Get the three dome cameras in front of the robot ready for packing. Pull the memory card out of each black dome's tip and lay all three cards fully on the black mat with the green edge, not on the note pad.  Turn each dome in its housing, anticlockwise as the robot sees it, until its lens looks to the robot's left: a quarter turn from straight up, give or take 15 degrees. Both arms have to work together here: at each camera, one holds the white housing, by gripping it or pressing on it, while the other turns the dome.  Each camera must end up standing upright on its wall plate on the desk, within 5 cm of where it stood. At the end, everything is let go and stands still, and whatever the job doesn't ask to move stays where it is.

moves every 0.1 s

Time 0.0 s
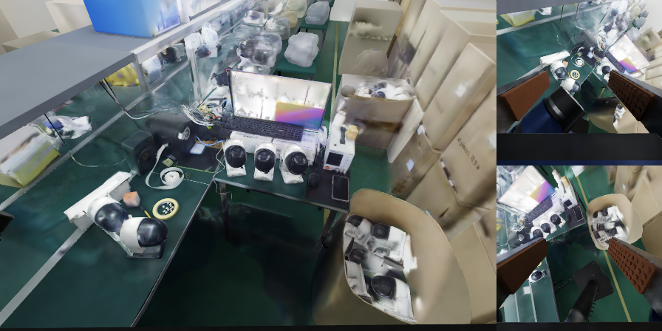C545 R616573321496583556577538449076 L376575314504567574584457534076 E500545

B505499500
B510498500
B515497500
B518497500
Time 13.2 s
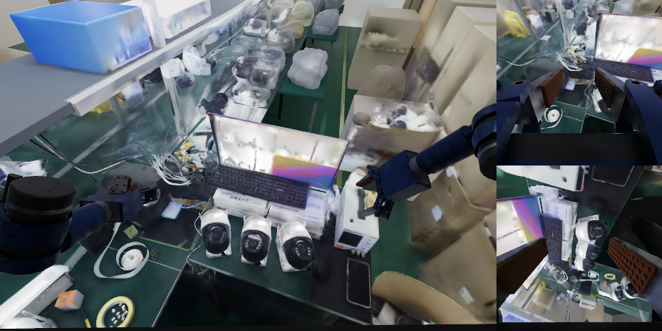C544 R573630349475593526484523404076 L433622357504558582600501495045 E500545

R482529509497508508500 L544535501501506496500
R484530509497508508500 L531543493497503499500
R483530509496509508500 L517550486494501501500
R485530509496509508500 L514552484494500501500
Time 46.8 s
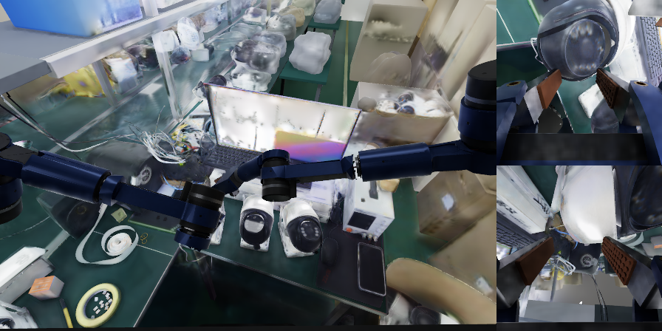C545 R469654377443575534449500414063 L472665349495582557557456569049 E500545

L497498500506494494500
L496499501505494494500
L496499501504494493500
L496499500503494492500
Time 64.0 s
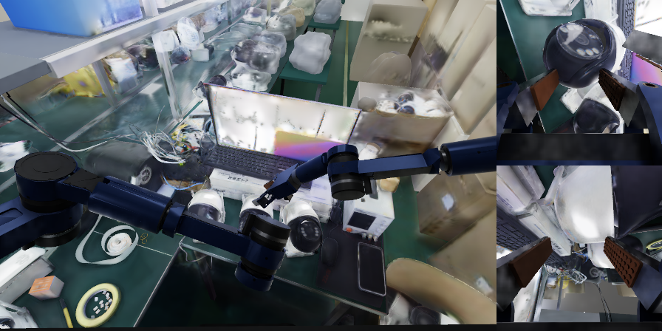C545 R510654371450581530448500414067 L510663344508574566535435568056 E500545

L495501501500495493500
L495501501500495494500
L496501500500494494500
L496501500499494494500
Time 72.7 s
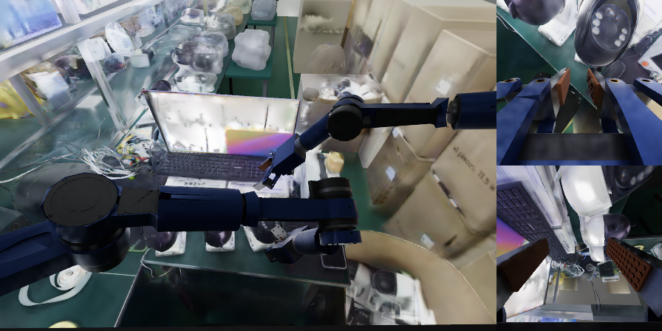C545 R507636373444581514477501403073 L518661330479589539580493560025 E500545

B499494480
B499494480
B499494479
B499494479
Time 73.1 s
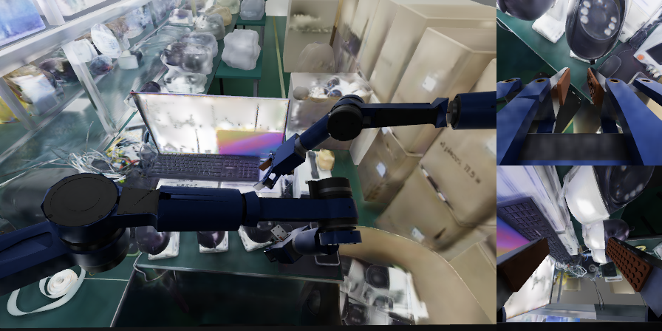C544 R503640371444581513477501403073 L514665328479589539580493560025 E500545

B499495479
B499495479
B499495479
B499494479
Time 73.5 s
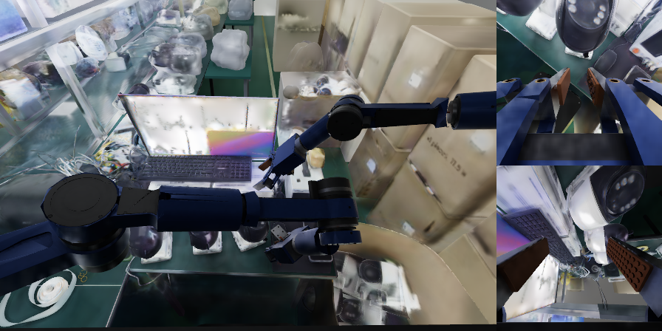C545 R508635372444581513478501402073 L519661329479589539579493560025 E500545

B499495485
B499497491
hold
hold
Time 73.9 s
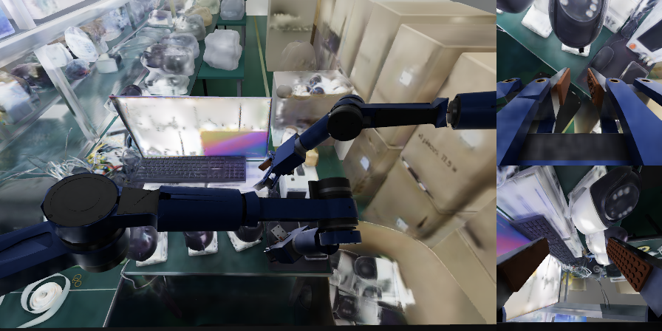C545 R507635372443581513478501402073 L519661329478589539579493561025 E500545

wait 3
L500501500
L500502501499499499500
L500502502
hold
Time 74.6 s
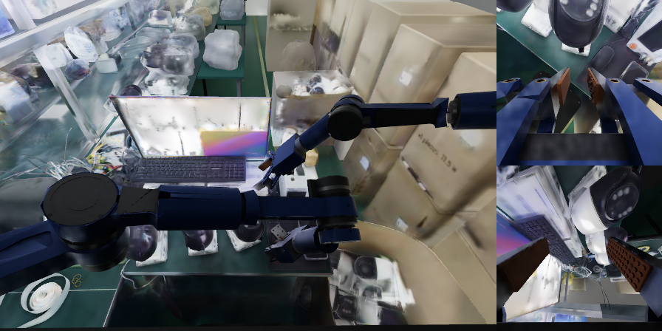C545 R507635372443581513478501402073 L519661329479590538579493561025 E500545

hold
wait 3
L497508507496498497500
L495516514491496494500
L492519520489494493500
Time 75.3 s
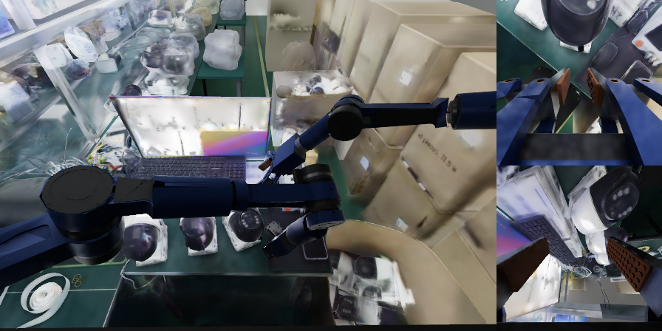C545 R507635372443581513478501402073 L518665333483594530576493565025 E500545

L492520520489493492500
L491518518492495494500
L489514515495497497500
L490510511498498499500
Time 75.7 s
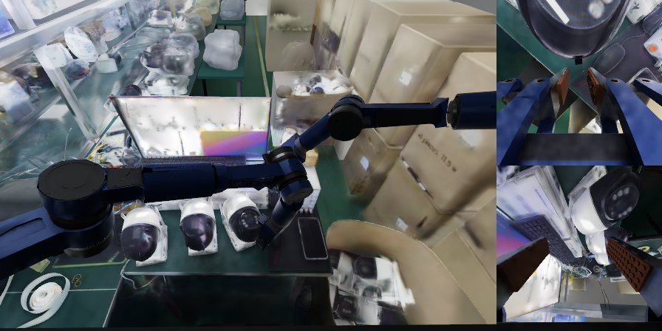C545 R507635372443581513478501402073 L514672339489597519572495570025 E500545

L491508508
L495504504
L498501501
hold
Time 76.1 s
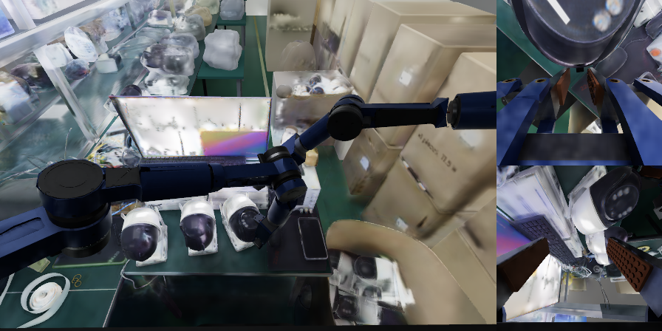C545 R507635372443581513478501402073 L512673341488598519571495570025 E500545

hold
L500500501
L499500502
L499500501499500500483
L500500501499500500483
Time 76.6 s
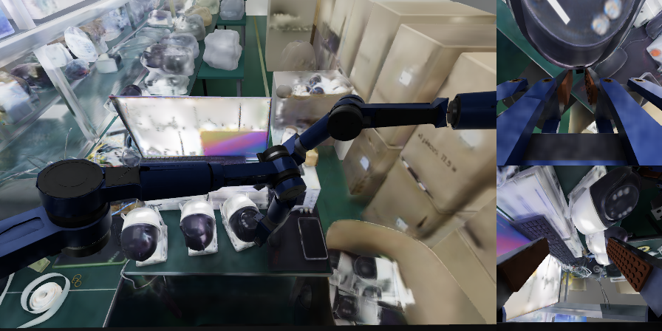C545 R507635372443581513478501402073 L512673341489598518571495570014 E500545

L500500501500500500490
hold
hold
hold
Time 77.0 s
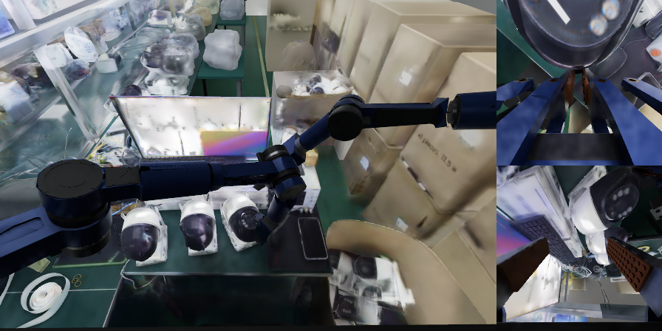C545 R507635372443581513478501402073 L512673341489598518571495570010 E500545

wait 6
L504502496
L509504492
L501492484500501500500
L490479478500503500500
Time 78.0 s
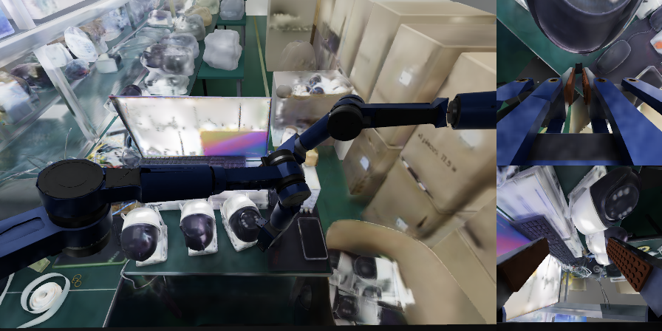C545 R507635372443581513478501402073 L513672336489598518572495569010 E500545

L473465481500504500500
L461458481500504500500
L449464485500505500500
L443473485500506501500
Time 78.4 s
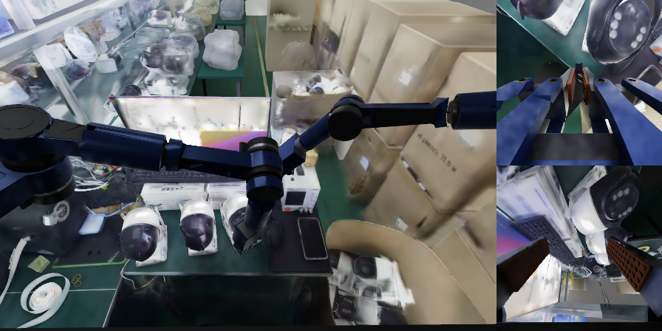C545 R507635372443581513478501402073 L496657327490598518577496564010 E500545

L438486488500505501500
L436495491500505500500
L434499490500504500500
L434500490500504501500
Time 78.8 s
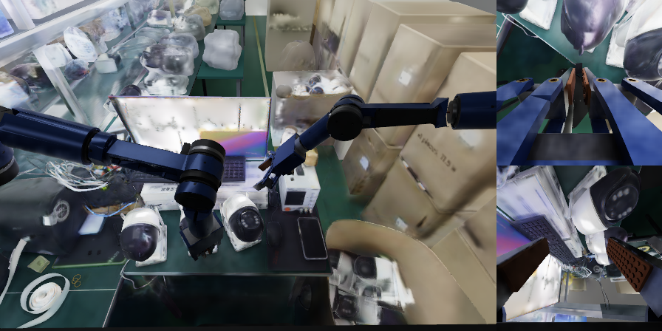C545 R507635372443581513478501402073 L469654321490598519581497558010 E500545

L435501490499505501500
L435501490499504500500
L434500490500504500500
L433500489500504501500
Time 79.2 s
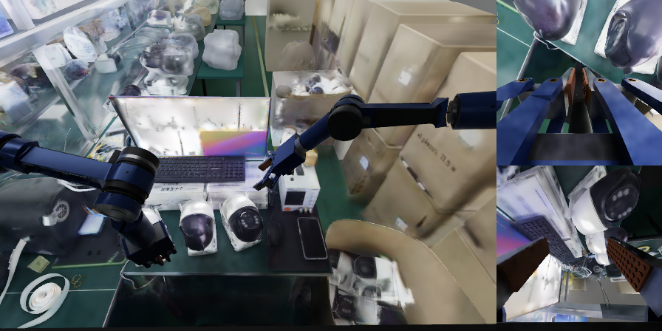C545 R507635372443581513479500402073 L442654317491598519586497551010 E500545

L433503492499504501500
L433505495499504501500
L435514505500503501500
L439522515500503501500
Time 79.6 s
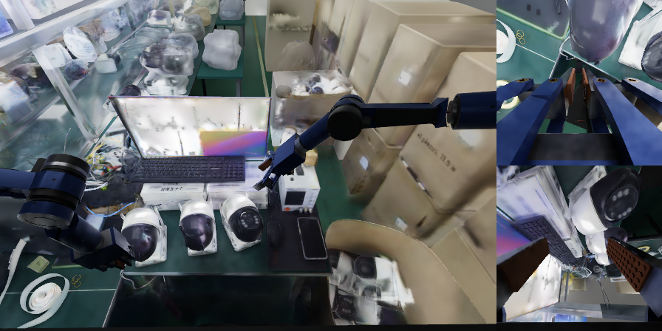C545 R507635372443581513479500402073 L416658316493598520590498544010 E500545

L444529524499503501500
L449534530499503501500
L451536532499504501500
L453535531499504501500
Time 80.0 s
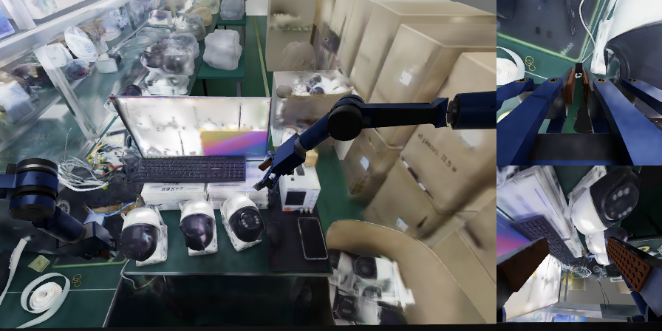C545 R507635372443581513479500402073 L396672330494598519593499537010 E500545

L456536529500503501500
L460537527500502501500
L471538518
L481539511
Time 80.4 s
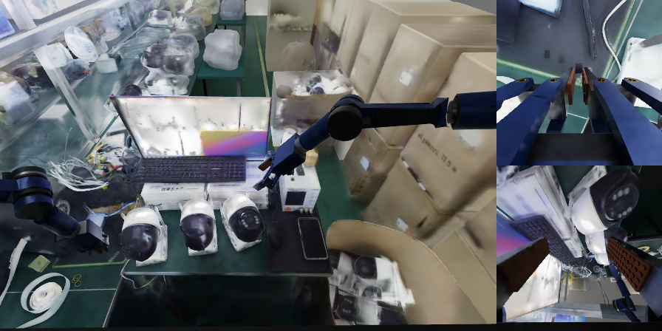C545 R507635372443581513479500402073 L381687340493598520594500535010 E500545

L492532504
L496524501
L500513499
L500504499
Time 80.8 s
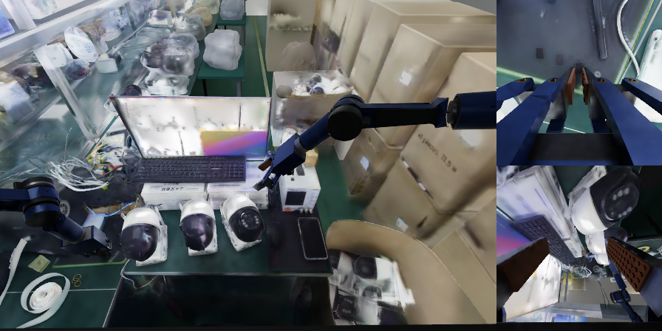C545 R507635372443581513479500402073 L379695340493598519594500535010 E500545

hold
hold
hold
L500500500500501500515
L500500500500501500515
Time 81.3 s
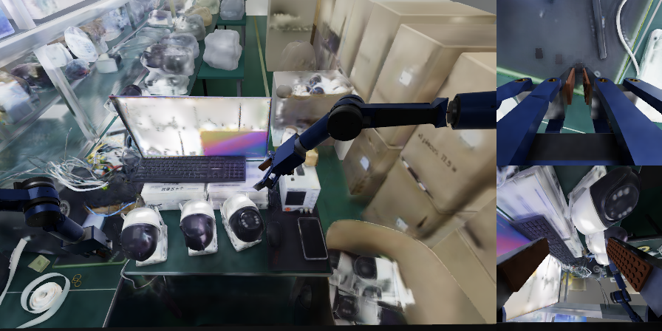C545 R507635372443581513479500402073 L380695340493598519594500534016 E500545

L500501500500500500511
hold
hold
hold
hold
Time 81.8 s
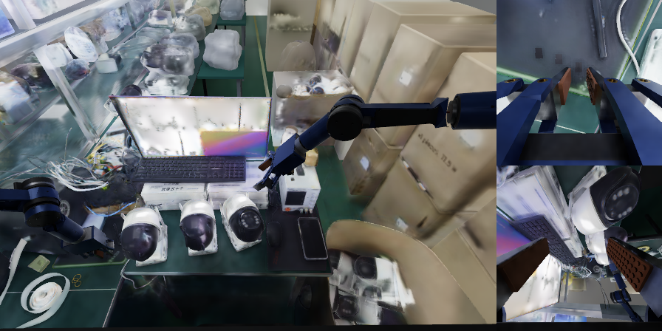C545 R507635372443581513479500402073 L380696340493598519594500534022 E500545

L501483499500498500513
L503466497501496500513
L505456496502494499532
L506451494502493498525
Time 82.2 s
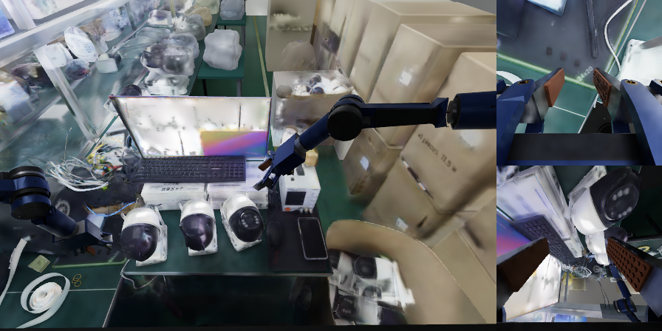C545 R507635372443581513479500402073 L382682338493598520592498540048 E500545

L514451488503491498532
L521453482503490499518
L532461472503492499513
L538468466503492498505
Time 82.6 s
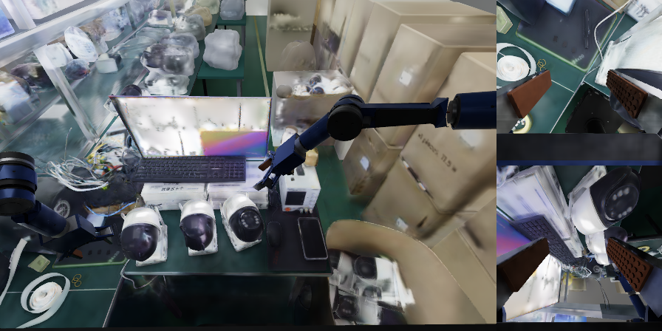C545 R507635372443581513479500402073 L392664328492597522584495554073 E500545

L542471462502492498500
L543472462502492499500
L547474464503493498500
L550475466503493498500
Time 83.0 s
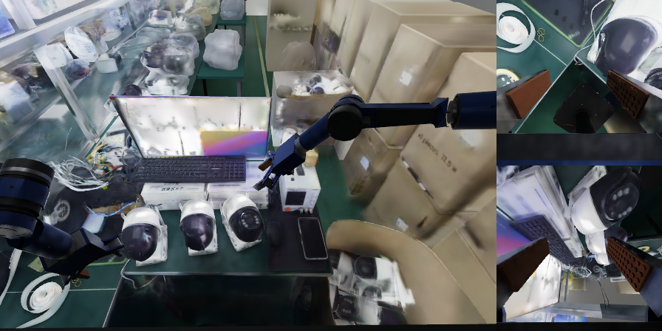C545 R507635372443581513479500402073 L410652312490596524575491566073 E500545

L556480478503493498500
L563486488503493498500
L566493499502493498500
L567497506502493498500
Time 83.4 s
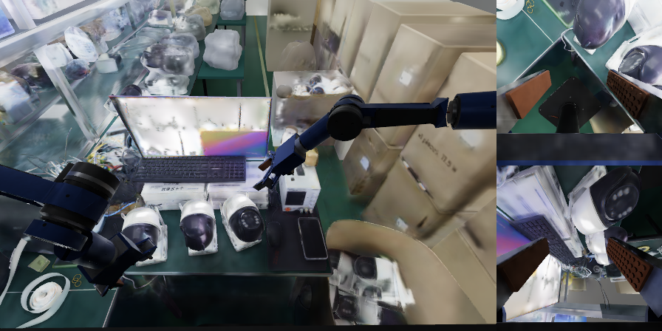C545 R507635372443581513478501402073 L435647309489596526565487575073 E500545

L565499510503492498500
L565500510503493499500
L565500509502492499500
L565500509502492498500
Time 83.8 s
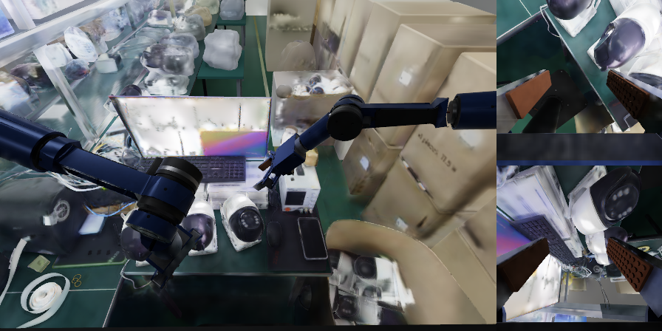C545 R507635372443581513478501402073 L462647314487595528554483582073 E500545

L564500510502492498500
L564500509502491499500
L563501511503491499500
L563503513503492498500
